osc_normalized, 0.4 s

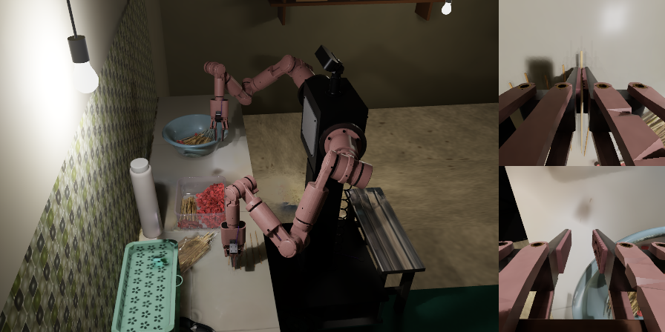R 396 -334 158, 5 23 -97, 98 -22 0, 25. L 379 371 30, 0 0 -100, 100 -7 0, 2. Camera 444 1559 1282, -8 -82 -56, -99 10 0

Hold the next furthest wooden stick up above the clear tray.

[-0.246, 0.441, -0.052, -0.038, 0.007, 0.005, 0.36, -0.166, -0.310, 0.199, -0.107, 0.004, -0.104, 0.96]
